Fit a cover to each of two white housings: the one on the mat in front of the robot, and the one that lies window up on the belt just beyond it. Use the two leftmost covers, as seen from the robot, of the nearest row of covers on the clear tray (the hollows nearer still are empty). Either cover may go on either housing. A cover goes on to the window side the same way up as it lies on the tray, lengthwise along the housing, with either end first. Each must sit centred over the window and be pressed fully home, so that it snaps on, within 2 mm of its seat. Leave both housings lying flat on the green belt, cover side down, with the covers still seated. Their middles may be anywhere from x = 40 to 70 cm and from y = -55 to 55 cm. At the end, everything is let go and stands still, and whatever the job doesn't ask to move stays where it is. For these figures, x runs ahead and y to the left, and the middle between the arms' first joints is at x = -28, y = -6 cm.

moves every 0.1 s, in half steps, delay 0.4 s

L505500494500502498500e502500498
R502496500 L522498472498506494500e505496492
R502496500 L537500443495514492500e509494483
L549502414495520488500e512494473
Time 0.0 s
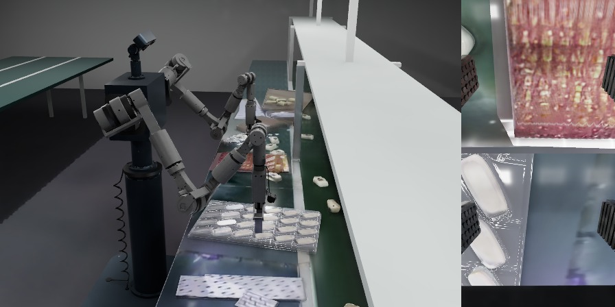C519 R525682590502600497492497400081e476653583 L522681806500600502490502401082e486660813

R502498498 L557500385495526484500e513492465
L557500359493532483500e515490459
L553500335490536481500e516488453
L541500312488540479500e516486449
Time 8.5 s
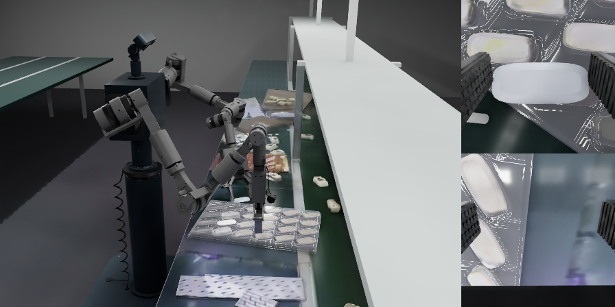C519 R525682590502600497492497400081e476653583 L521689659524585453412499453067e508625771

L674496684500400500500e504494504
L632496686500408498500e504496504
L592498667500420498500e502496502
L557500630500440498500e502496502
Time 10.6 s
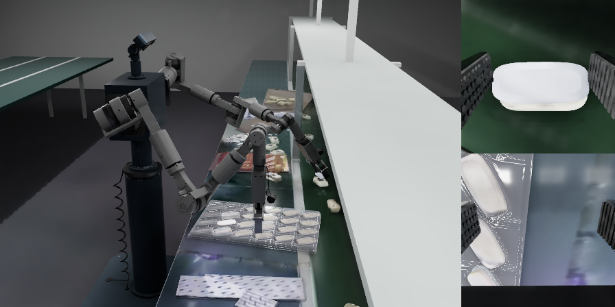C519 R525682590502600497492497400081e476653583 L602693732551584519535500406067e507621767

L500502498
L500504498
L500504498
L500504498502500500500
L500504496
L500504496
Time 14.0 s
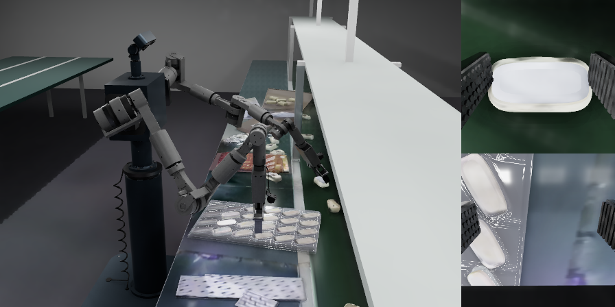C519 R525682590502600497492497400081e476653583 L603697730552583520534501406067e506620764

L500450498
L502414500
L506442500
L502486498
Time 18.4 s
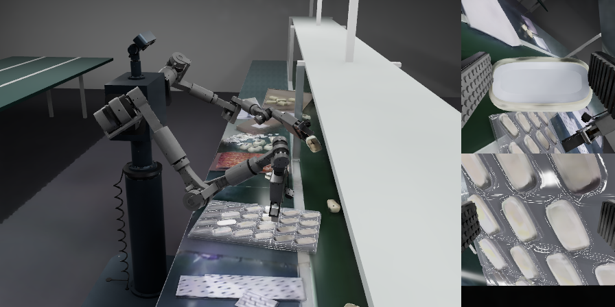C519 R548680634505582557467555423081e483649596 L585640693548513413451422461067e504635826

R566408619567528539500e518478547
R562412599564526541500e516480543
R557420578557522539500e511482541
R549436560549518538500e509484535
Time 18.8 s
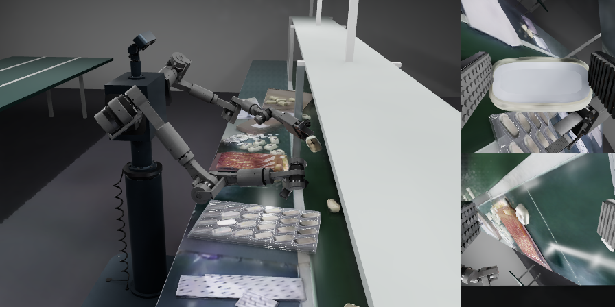C519 R564663666510541590438573473081e487645606 L585640693548513413451422461067e504635826

R542450545541514533500e506486528
R531466532530508526500e506488520
R517482517515504515500e505492510
R506494505504502504500e500500506
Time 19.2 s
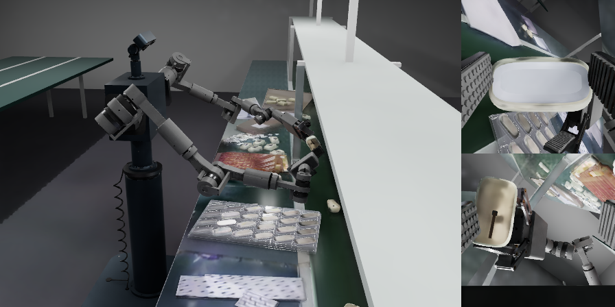C519 R577647681519506598417554513081e490641614 L585640693548513413451422461067e504635826

hold
hold
hold
hold
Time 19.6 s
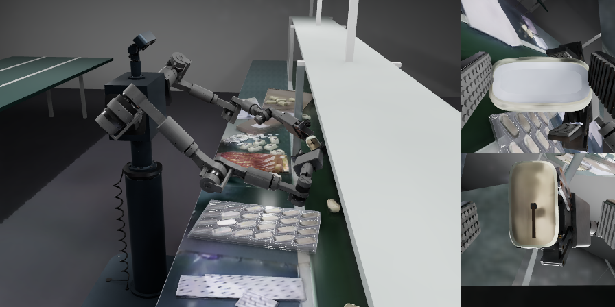C519 R580643684522498597413544521081e491639616 L585640693548513413451422461067e504635826

R505498514e504494506
R515498539502500498500e511480515
R516496543e513476517
R506496522e505490510
R500498506
hold
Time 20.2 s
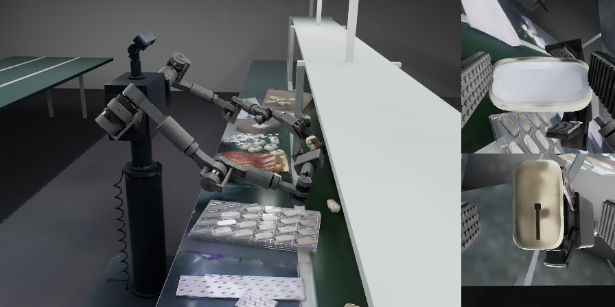C519 R582643689523496597413545522081e492638618 L585640693548513413451422461067e504635826

hold
hold
R500500500500500498460
R500500500500500498460
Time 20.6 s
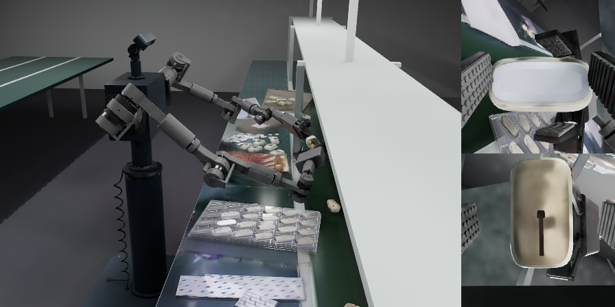C519 R583642691522496597413545522081e493635619 L585640693548513413451422461067e504635826

R500500500500500500466
R500500500500500500485
R500500500500500500494
R500500500500500500494
R500500500500500500494
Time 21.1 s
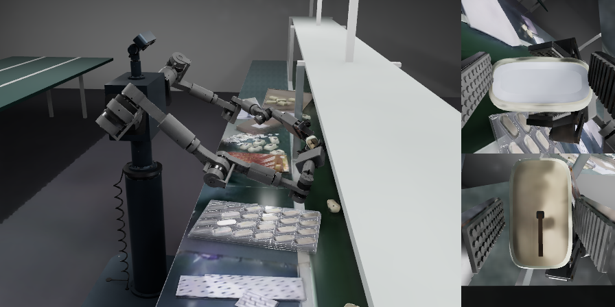C519 R583642691522496597414546521043e493635619 L585640693548513413451422461067e504635826

R500500500500500500504
hold
hold
hold
L500502500500500500514
L500500500500500500514
L500500500500500500511
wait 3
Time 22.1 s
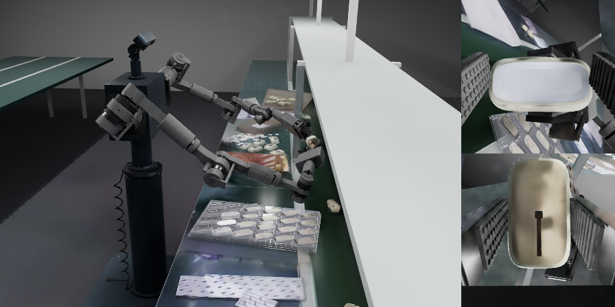C519 R583642691522496597414546521043e493635619 L585640693548513413451422461076e504635826

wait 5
R502508496496502496500e498504498
R505532486479502486500e501502486
R512564469458500471500e505498467
R518590444441496461500e508492451
R525610416428492454500e509490439
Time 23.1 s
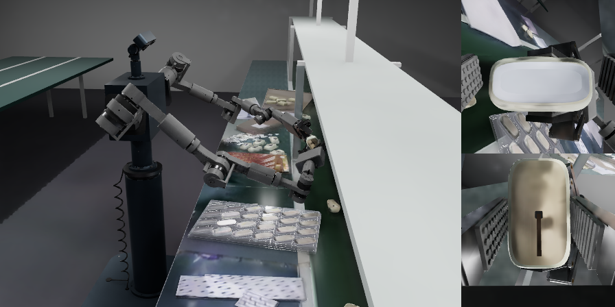C519 R583643691523497597414547522043e493635617 L585640693548513413451422461079e504635826

R531620385417488447500e504492431
R534620355407482443500e500494426
R536610328403474444500e498490422
R535592313403468448500e495486420
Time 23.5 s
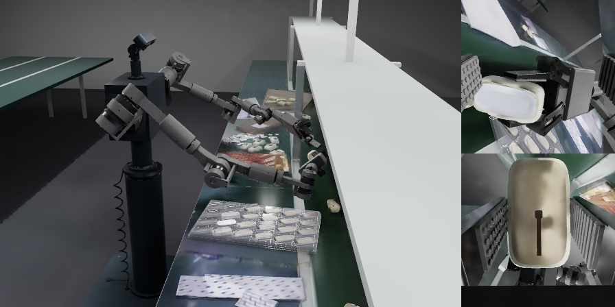C519 R586663679524532592432573492043e494635609 L585640693548513413451422461079e504635826

R532570305406464454500e494484422
R529548311411462463500e492480428
R522528332419464472500e493480436
R517510360434468479500e492484447
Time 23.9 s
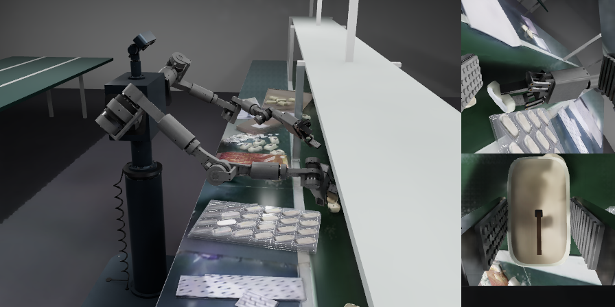C519 R595689638535579551479559422043e494632592 L585640693548513413451422461079e504635826

R512504397451476486500e491488461
R505502439471486492500e494492476
R502500480492494497500e497496490
hold
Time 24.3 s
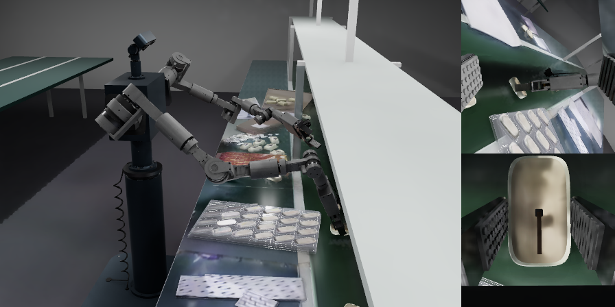C519 R599694607543589516509513401043e492629581 L585640693548513413451422461079e504635826

hold
hold
hold
hold
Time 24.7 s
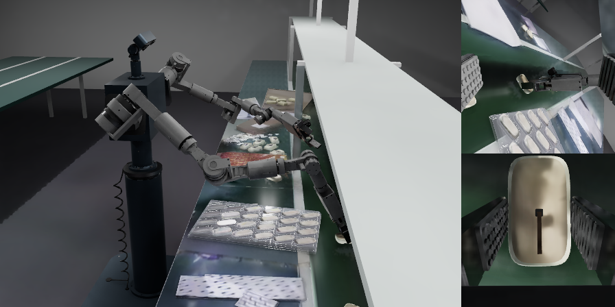C519 R600694599546588508516500401043e491628576 L585640693548513413451422461079e504635826

R500504500
R500506500
R500506500
R498504500
R500502500
R500504500
R500504502
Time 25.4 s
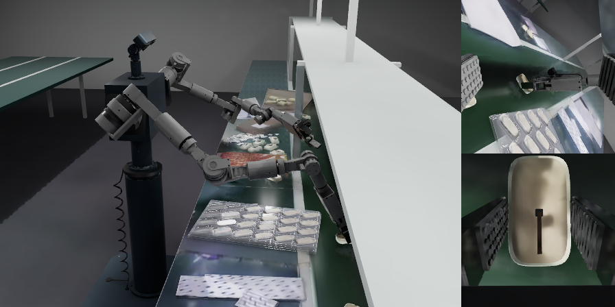C519 R601695599546588508516500401043e491628576 L585640693548513413451422461079e504635826

R500506500
R500504500
R500504500
R500504502
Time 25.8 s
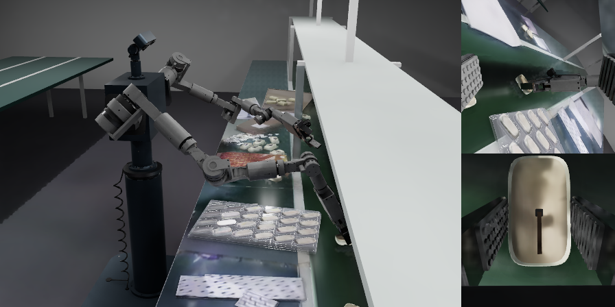C519 R600696599546588508516500401043e491628576 L585640693548513413451422461079e504635826

R500504502
R500504500
R500504500498500502500
R500506500
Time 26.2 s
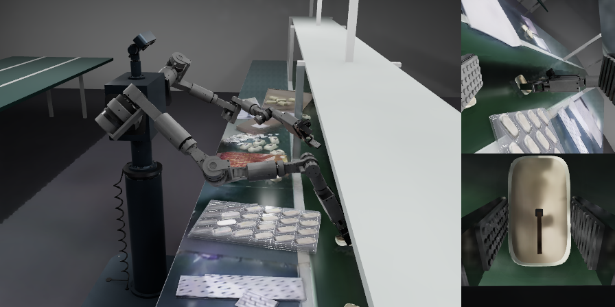C519 R600697599546588508516500401043e491628577 L585640693548513413451422461079e504635826

R500504502
hold
R500504500
R500504500
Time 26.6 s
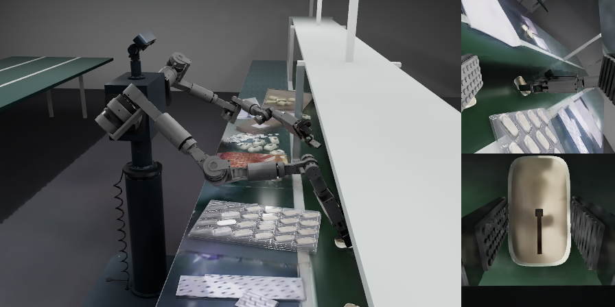C519 R600698599545589507516500401043e491628577 L585640693548513413451422461079e504635826

R500504502
R500500500
R500500500
hold
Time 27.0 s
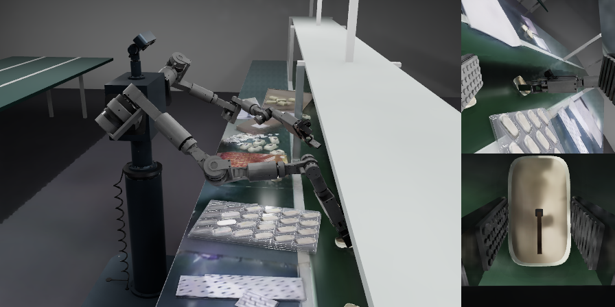C519 R600698599546589507516500401043e491628578 L585640693548513413451422461079e504635826

hold
R500502500500500500538
R500500500500500500538
R498500500500500500530
R500500502500500500511
R500456500
R500408500
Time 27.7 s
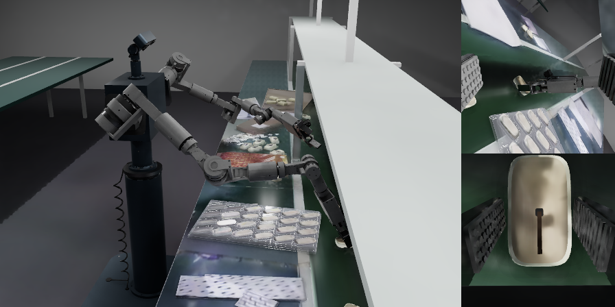C519 R600699599545589507516500401074e492628577 L585640693548513413451422461079e504635826

R506438498
R506484500
hold
hold
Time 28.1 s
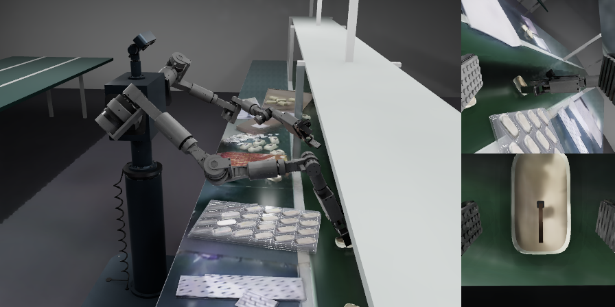C519 R601688599546589507516499401079e492626577 L585640693548513413451422461079e504635826

hold
R495498506500496500500e498502496
R484498521498484498500e491508489
R467500541496468498500e484514479
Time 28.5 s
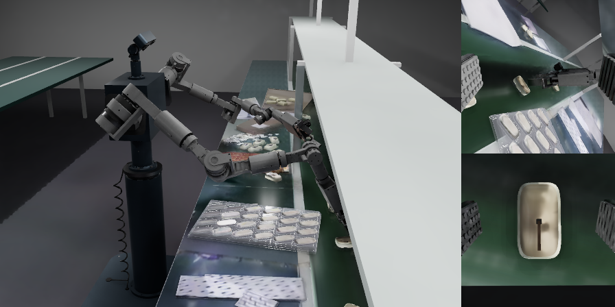C519 R601687599546589507517500401079e492625575 L585640693548513413451422461079e504635826

R447502559496452498500e477516470
R422506577496440498500e471520462
R393512589494432500500e467522459
R361516596494422500500e460522455
R333520596496416500500e456520451
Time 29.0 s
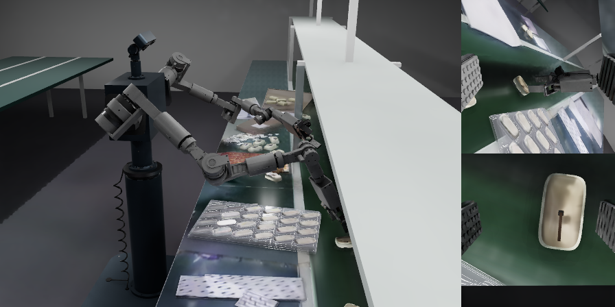C519 R594687609544588517540497408079e489627571 L585640693548513413451422461079e504635826

R309522588498416502500e454518452
R292520577502416506500e454514456
R290514559504420506500e457512459
R301508542506430505500e461508463
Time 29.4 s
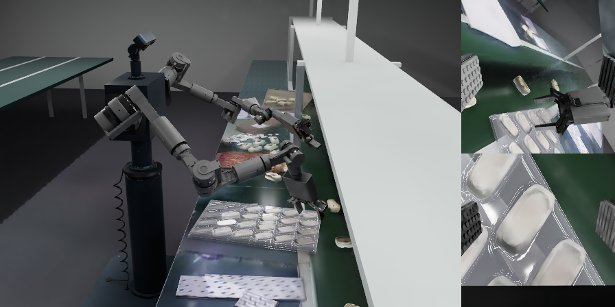C519 R559690633525589538589495454079e480632561 L585640693548513413451422461079e504635826

R328502528509442507500e467506471
R369498515506456505500e476504478
R424498506504476504500e485502487
R474500500502492502500e494500495
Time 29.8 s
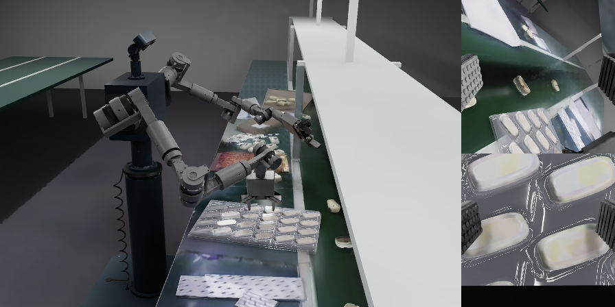C519 R519692645498588548600499506079e473634554 L585640693548513413451422461079e504635826

hold
hold
hold
hold
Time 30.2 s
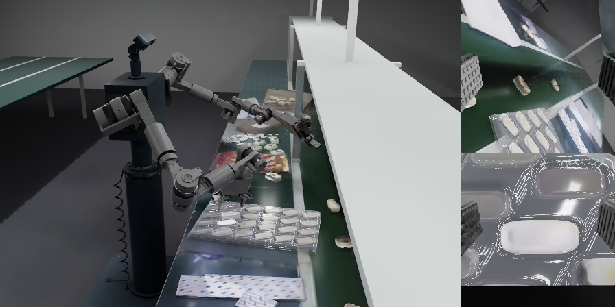C519 R500692647484586549596502528079e469635550 L585640693548513413451422461079e504635826

R502510500e498504502
R504530500e492514505
R502532500e490516505
R498516500e494508502
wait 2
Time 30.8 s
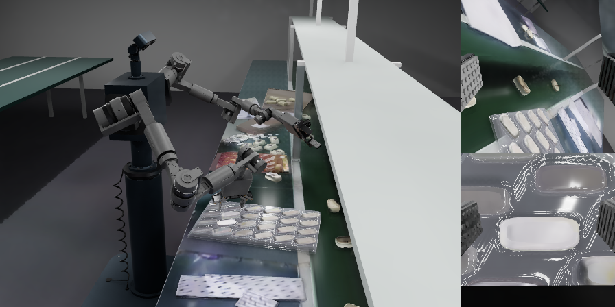C519 R501695647485586549596501528079e468636550 L585640693548513413451422461079e504635826

hold
hold
R500502502
R500504502
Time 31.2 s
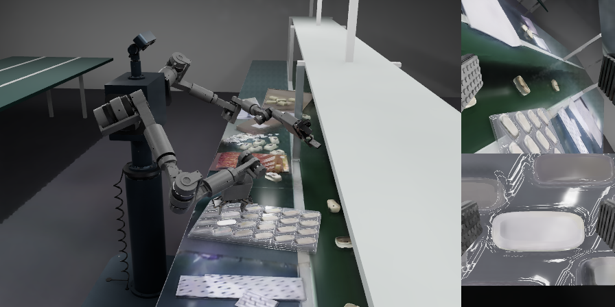C519 R501697647485586549596501527079e467637551 L585640693548513413451422461079e504635826

R500504502
R498504502
hold
R500504500
R500506500
R500504500
R500504500
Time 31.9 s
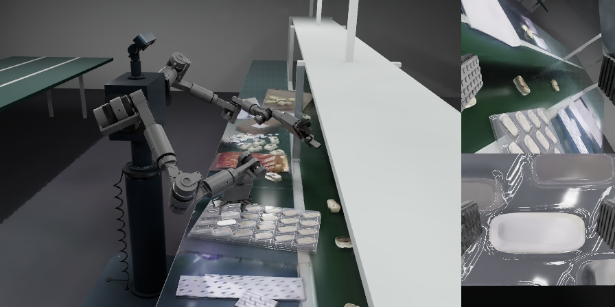C519 R500697647485586549596501527079e467637551 L585640693548513413451422461079e504635826

R500500500
R500500500
hold
hold
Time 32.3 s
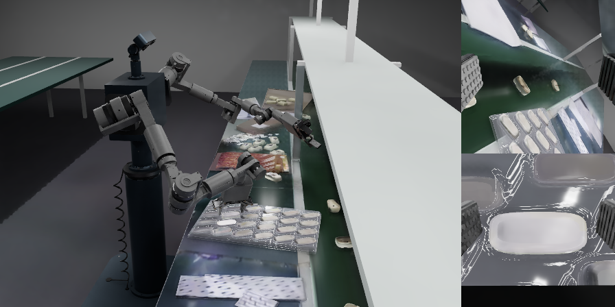C519 R500698647485586549596501528079e467638551 L585640693548513413451422461079e504635826

R500500500500500500495
R500498498500500500495
R502496498500500500495
R502496498500500500495
R500496498500500500495
R500496496500500500495
R500498498500500500495
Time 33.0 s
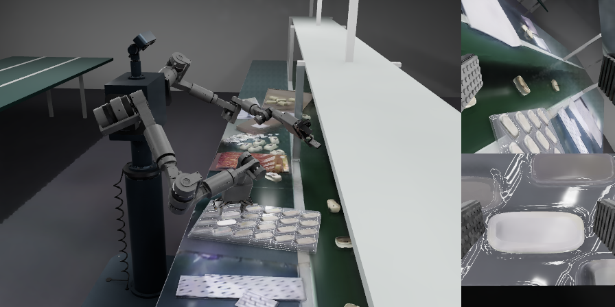C519 R501697647485585550596501527074e467637551 L585640693548513413451422461079e504635826

R500500500500500500495
R500500500500500500495
R500502500500500500495
R500500500500500500507
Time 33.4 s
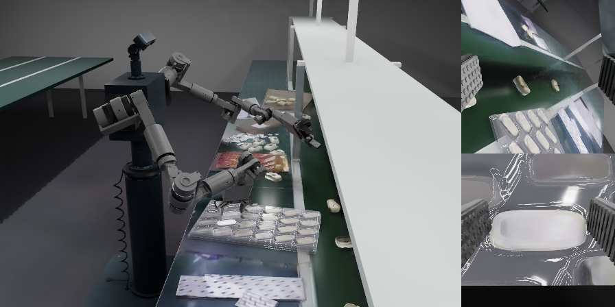C519 R501697647485585550596500527068e467637550 L585640693548513413451422461079e504635826

hold
R500456500
R500412500
R506444502
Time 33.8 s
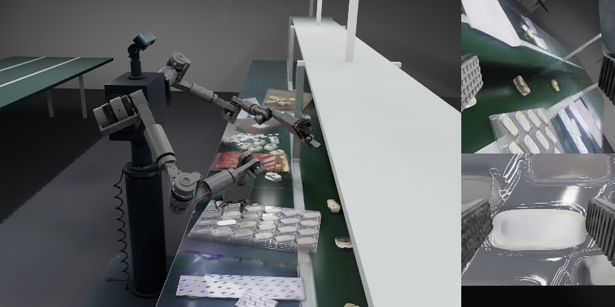C519 R501697647485585550596500527067e468636550 L585640693548513413451422461079e504635826

R506488500
hold
hold
hold
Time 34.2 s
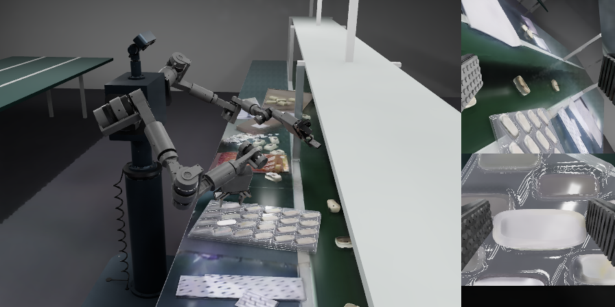C519 R501686647485585550596501527067e470633549 L585640693548513413451422461079e504635826

R506500503500502500500e502502504
R517504515498508500500e509506515
R535508531498516502500e519512531
R552510548498522502500e526518544
R563512563498528502500e533522560
R569512579498534504500e536522571
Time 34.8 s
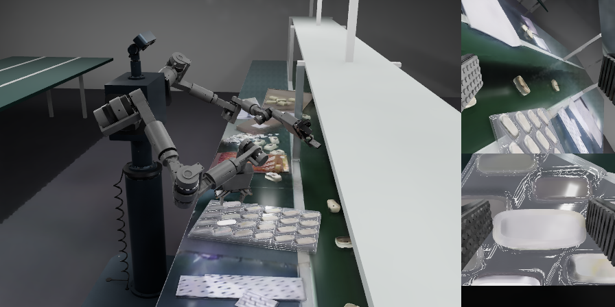C519 R502687648486586549597501525067e472633552 L585640693548513413451422461079e504635826

R572510590498536504500e539520585
R573508602498538504500e542516597
R569506613498540504500e541512607
R562502619498538502500e537504613
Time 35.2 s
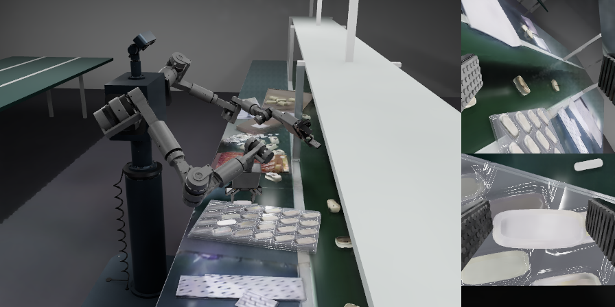C519 R516690660495587549600505502067e478637564 L585640693548513413451422461079e504635826

R552498624500538502500e534498618
R544492627500536500500e528490622
R534488626498534498500e522484625
R524482624500530498500e514478621
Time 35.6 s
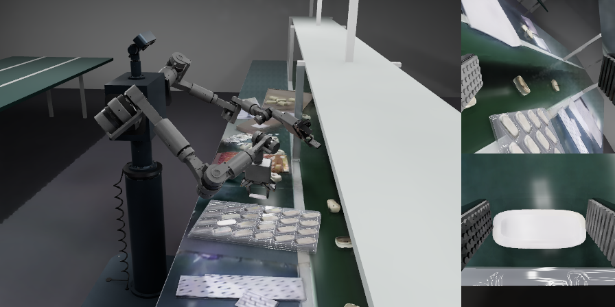C519 R532692682508588546595507470067e486639586 L585640693548513413451422461079e504635826

R516480617502528496500e507474614
R509478606500526494500e501474604
R502476594499520492500e496474595
R497476583501516492500e492476577
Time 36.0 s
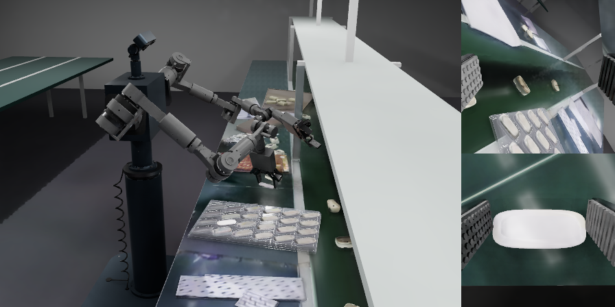C519 R541690711523589541581506442067e491635614 L585640693548513413451422461079e504635826

R495480567502514494500e491480561
R496484548502510496500e492484545
R496490528502504496500e496492522
R497496510e498498506
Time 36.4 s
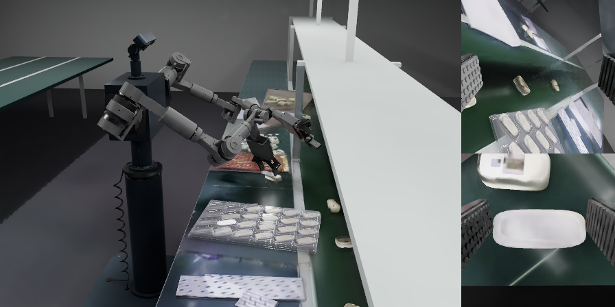C519 R542686730534587536571501429067e491631631 L585640693548513413451422461079e504635826

hold
hold
hold
hold
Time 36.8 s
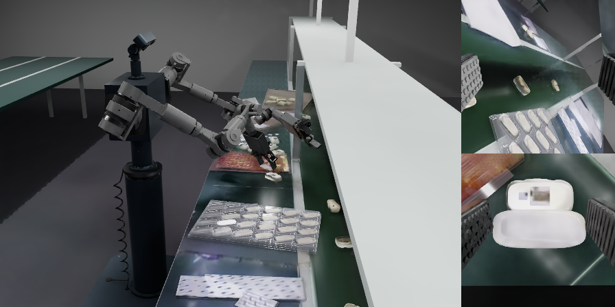C519 R542685735537586535569500427067e490629638 L585640693548513413451422461079e504635826

R506502505e498496506
R522512518e496492522
R535524529e491486537
R535532533e487482543
R524532528e487484539
R511522517e492490527
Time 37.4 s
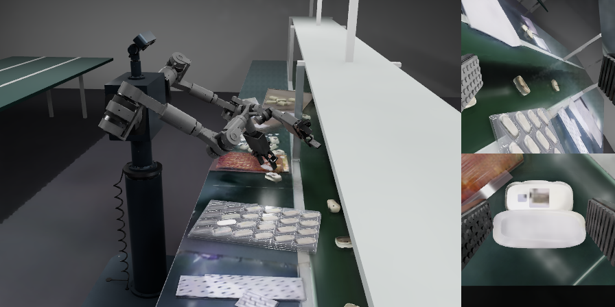C519 R545687737537586535569500427067e489627641 L585640693548513413451422461079e504635826

R503508508e497496510
hold
hold
hold
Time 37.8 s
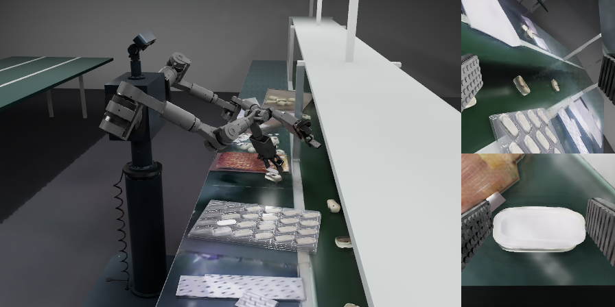C519 R550692742537586535568500427067e487625647 L585640693548513413451422461079e504635826

hold
R502502500
R500504500
R500504498
R502506498e510486495
R502504500e512480497
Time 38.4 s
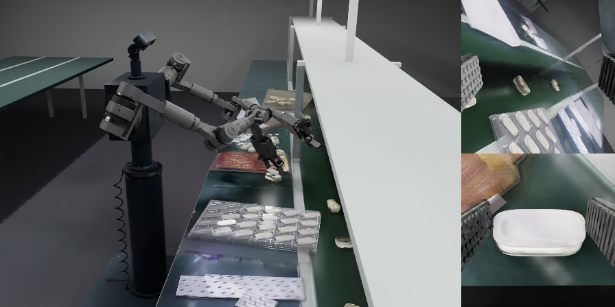C519 R550693742537586535569500427067e487625647 L585640693548513413451422461079e504635826

R504502498
R502504498
R500506498
R500504500
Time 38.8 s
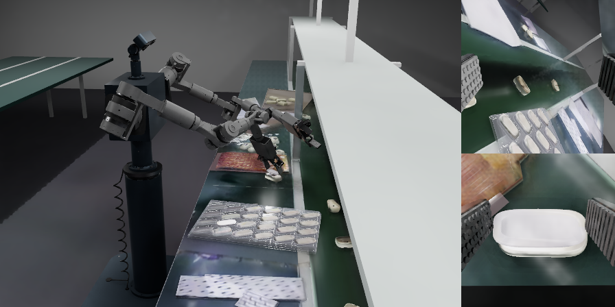C519 R550693742537586535569500427067e488623647 L585640693548513413451422461079e504635826

R502504500e506484500
R502506500e508482499
R502504498
R502504498
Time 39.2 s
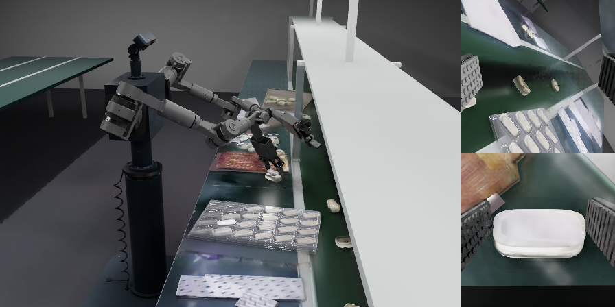C519 R550694743537586536569500427067e489622647 L585640693548513413451422461079e504635826

R502504500
R500504500
R500506500
R500504500e506486500
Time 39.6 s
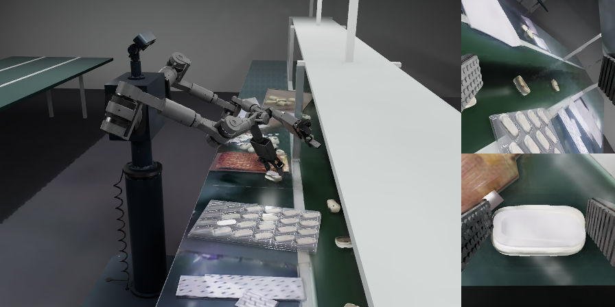C519 R550695742537586535569500427067e489621646 L585640693548513413451422461079e504635826

R500504498e506484500
R504506496
R502506500
R500504500
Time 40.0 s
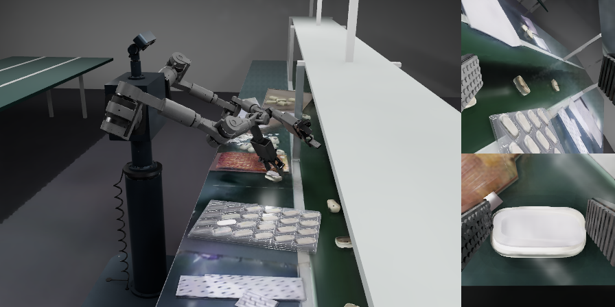C519 R550695743537586536569500427067e489621647 L585640693548513413451422461079e504635826

R500504500
R500506500
R500506500
R500500500
